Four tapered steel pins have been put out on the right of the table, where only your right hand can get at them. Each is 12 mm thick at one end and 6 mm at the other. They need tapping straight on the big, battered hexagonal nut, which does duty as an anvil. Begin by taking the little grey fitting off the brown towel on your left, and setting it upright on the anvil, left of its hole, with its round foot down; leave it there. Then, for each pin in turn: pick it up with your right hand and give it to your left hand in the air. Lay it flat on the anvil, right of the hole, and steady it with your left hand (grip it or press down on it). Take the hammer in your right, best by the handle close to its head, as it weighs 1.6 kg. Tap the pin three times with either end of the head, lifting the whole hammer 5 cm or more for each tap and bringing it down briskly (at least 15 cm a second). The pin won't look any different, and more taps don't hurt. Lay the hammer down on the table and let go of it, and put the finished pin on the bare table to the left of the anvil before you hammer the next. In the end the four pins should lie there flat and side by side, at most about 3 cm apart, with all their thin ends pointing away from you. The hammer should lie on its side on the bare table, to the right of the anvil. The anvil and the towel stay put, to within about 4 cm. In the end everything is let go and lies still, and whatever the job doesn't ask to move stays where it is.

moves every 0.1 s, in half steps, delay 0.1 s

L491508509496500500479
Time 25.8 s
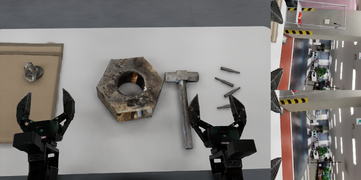C565 R564666326497497600600505503094e564655176 L442668330488499599599493512094e445659180

L484514518492500501479
L469522531488500499482e443508530
L460526540486500499491e426508542
L461530546484502502500
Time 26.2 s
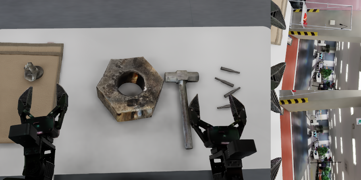C565 R564666326497497600600505503094e564655176 L436674335488508599599493512073e439660184

L459534547482502500500
L455532547482500500500e441502554
L453530547484500502500e434498557
L457532547484502502500
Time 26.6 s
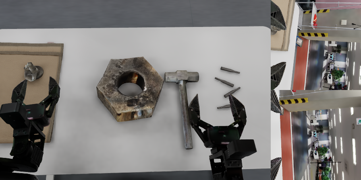C565 R564666326497497600600505503094e564655176 L428681344489521597599494513073e430662195

L456536545482500500500
L453532547482500500500
L458526543484500500500e464492558
L469516529490500501500e470492539
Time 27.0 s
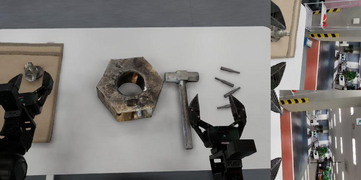C565 R564666326497497600600505503094e564655176 L420688352490534594599495513073e423661205

L478514522488500501500
L484520520484502500500
L486504516492500501500
L489502511490500501500
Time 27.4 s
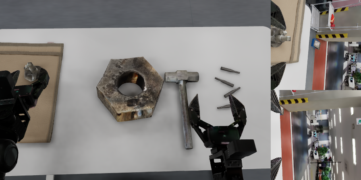C565 R564666326497497600600505503094e564655176 L416691356490541591599497513073e419660213

L493510507484500500500
L489500511484500500500
L487500511484500500500
L487502511484500500500
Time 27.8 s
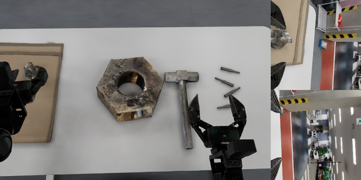C565 R564666326497497600600505503094e564655176 L416693357491552585599498512073e418658219

L487502511482500500500
L489502511482500500500
L487498513484498500500
L487502511484498500500
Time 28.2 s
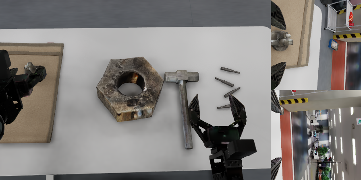C565 R564666326497497600600505503094e564655176 L414695358491563577599499512073e417656228

L489502511482500500500
L493500509486500499500
L495498509492500499500
L498502504
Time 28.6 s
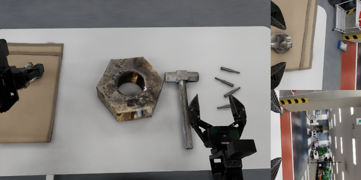C565 R564666326497497600600505503094e564655176 L412695360491570571599500513073e416654236

hold
hold
hold
hold
L499516508498500500474
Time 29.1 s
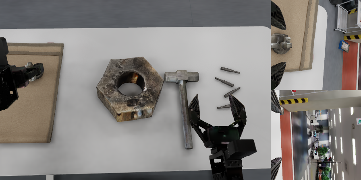C565 R564666326497497600600505503094e564655176 L412695360491570571599500513073e416653237

L496530519498500500474
L493536525500500500478
L493538525500500500491
L494530519
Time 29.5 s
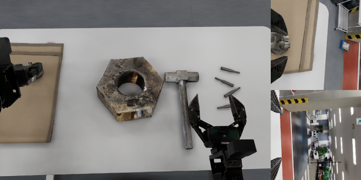C565 R564666326497497600600505503094e564655176 L411702364492571570599500512048e416652239

L497520512
L499508508500500502460
L500504504500500500460
L500500502502500500461
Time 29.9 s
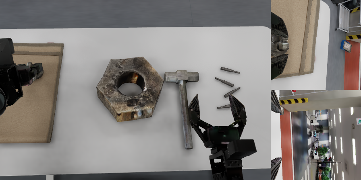C565 R564666326497497600600505503094e564655176 L411704366491571570599500512020e417651241

L500502500502500500480
L500502500500500500481
L500502500500500500481
L500488500
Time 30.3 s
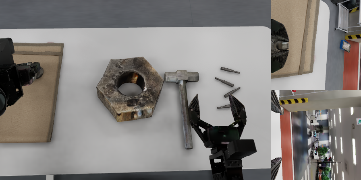C565 R564666326497497600600505503094e564655176 L411705366491571570599500512020e417651241

L500474498
L525450493
L549430491
L581422487
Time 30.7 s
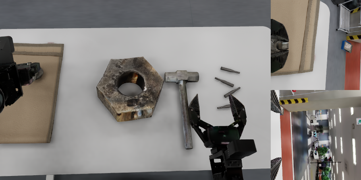C565 R564666326497497600600505503094e564655176 L416698363491572569599500512020e420653241

L586422481
L594420480
L590420480
L573432486e542504516
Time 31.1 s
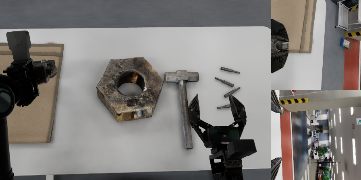C565 R564666326497497600600505503094e564655176 L434686357491572569599501512020e430656242

L553444492e521498512
L518472498
L509484505
L498490504
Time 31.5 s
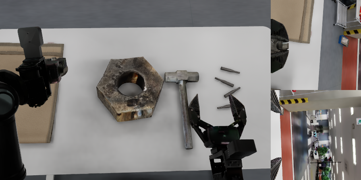C565 R564666326497497600600505503094e564655176 L441680356492571570599500512020e435656244

L498490504
L498490504
L498490504
L498492504
L498494502
L498496502
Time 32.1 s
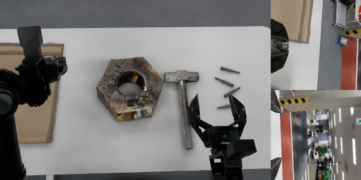C565 R564666326497497600600505503094e564655176 L441679356491571570599500512020e435656244

hold
hold
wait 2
L514500497
L529502491500504500490
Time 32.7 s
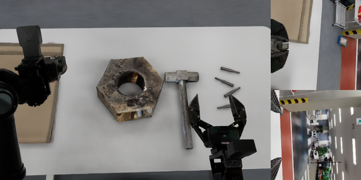C565 R564666326497497600600505503094e566655176 L441678357491570570599500513020e436656244

R507510507496498498460e555498508 L553504484500508500490
R514520515494494497460e578498516 L566508477498510500490e503506490
R521536528489488493460 L578506476498512500490e501506490
R530548535485486494460 L570508477498510502490
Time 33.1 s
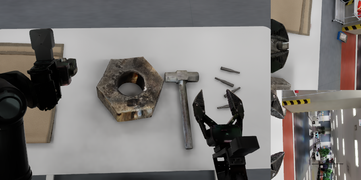C565 R566670329493502600600504507058e576655179 L453678353495570571600500507020e438657242

R540548540485486492471e585496547 L572508476498510500490
R542546540485486492480e588490551 L576506476500510500490e507506491
R538550540485486490491 L574506476500510500490e497504492
R538550538485486492500 L572510474498512502490
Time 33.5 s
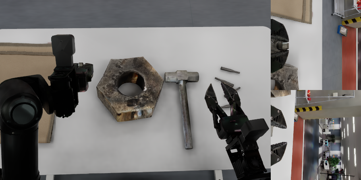C565 R573680337483514598598500517031e589654188 L467679349499570571600500501020e441658241

R540548540483486492500 L572508476498512500490
R543548542483488492500 L572508476498510500490
R541544542485488492500 L556514480500508500490e484500498
R540548540485486492500 L545518485500506500490e466496500
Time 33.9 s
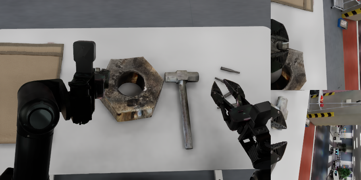C565 R581690344474527593596497527030e597653199 L481679346505570571600498494020e442659240

R538550540485486492500 L517530490
R538550540483486492500 L514530495
R532542533483486492500 L502528496e464494500
R527532527485486492500 L501526494e460492502
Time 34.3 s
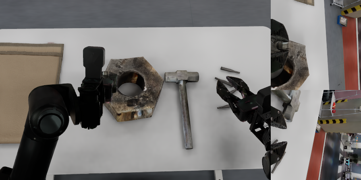C565 R588700351467538586592495538030e603651212 L484684345506570571600499494020e437658240

R516524518485486492500 L498516498498502504527
R511514513483486492500 L502508498498502502527
R507508509483486492500 L500506498500502500524
R507506509485486492500 L500510496498500500510e476492504
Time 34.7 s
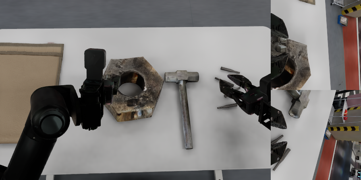C565 R590704354461550577588495548030e607647221 L483685345505570571600499493044e433657241

R505510508485486494500 L499510494e475490507
R507510507485486494500 L500508496
R509510507483486492500 L498502484
R509508507483486492500 L497496472
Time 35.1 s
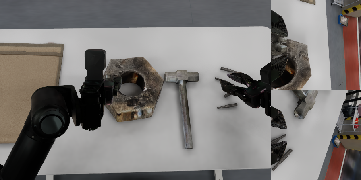C565 R591706355456560566582497557030e610643229 L483685344505571571600500493045e430657241

R507504509487488493500 L500490464
R507506507491492495500 L498490464e474498487
R504506504493494495500 L499492468e473496489
R504506502494494497500 L499494474
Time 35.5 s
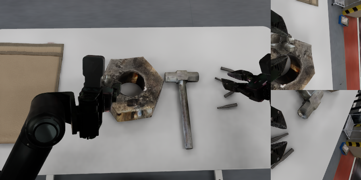C565 R592707356454567559578498563030e610640236 L483683338505570571600500493045e429658238

R502502502494496499500 L504496477
R504502502 L501500486
R502502502498498498500 L499500486
R502504500498496496500 L498500484
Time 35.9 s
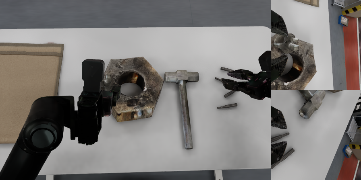C565 R592708356454569556577500564030e610638239 L483682335505570571600500493045e428658236

R502500502496496498500 L500498482
R502500502496496498500 L498498482
R504502502 L498498484e482494498
L499502490e482494502
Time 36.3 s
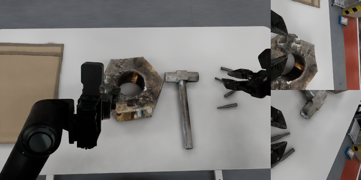C565 R593707356453570554575500566030e610638240 L483681333505570571600500493045e427658235

L502502496
hold
hold
L502504496
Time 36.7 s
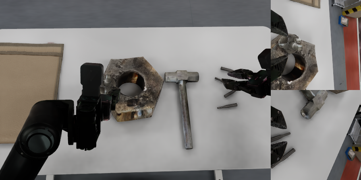C565 R593708356453570553575500566030e610638241 L483681332505570571600500493045e426658235

hold
hold
hold
hold
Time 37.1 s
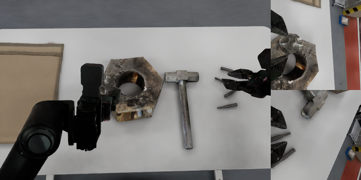C565 R593708356453571553575500566030e610638241 L483681332505571571600500493045e426658235

R496512504
R493522507
R485534508
R485540510
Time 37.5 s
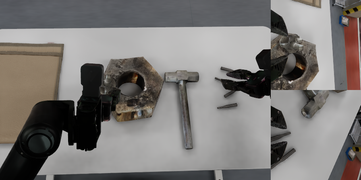C565 R592711357453571553575500566030e608638243 L483681332505571570600500493045e426657235

R489536509
R493530507
R497520506
R496514504
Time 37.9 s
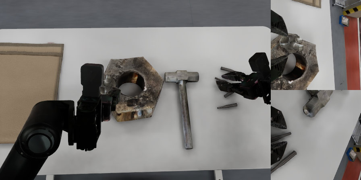C565 R590717359453570553575500566030e604640245 L483681332505571570600500493045e426657235

R498510500500502500469
R498510496498502500469
R499510494498500498477
R499512494498500498493
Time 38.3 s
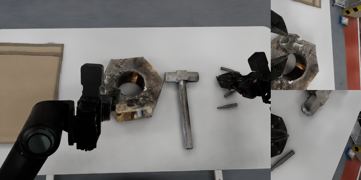C565 R590717360453570554575499566008e604640246 L483681332505571570600500493045e426657235

R495500494495506507493
R489490495493510513493
R478470498494516521493 L512500501499502494483
R470452503495522529493 L526502501499502488483
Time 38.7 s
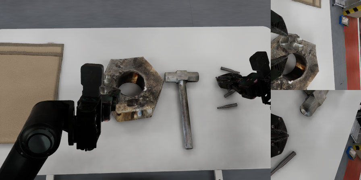C565 R588715359451568554579509561008e604641245 L484681332506571570600498493043e426658235

R460448506493524531493 L546506501498502478486
R456456507493524531493 L562510499495502470494
R449456509493524533493 L566510497494504466500e505506489
R452458507493524531493 L566510499494504466500e501504492
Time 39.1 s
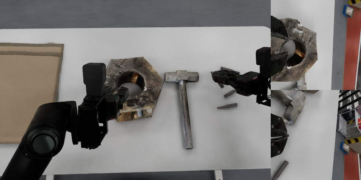C565 R580706360447560559584530545008e602644242 L496682332522569569597478491029e428659234

R452456507495524531493 L565512503495504468500
R452458507493524531493 L567512507494504466500
R452460505493524533493 L562508518494504466500
R452454507493524533493 L555506526493502469500
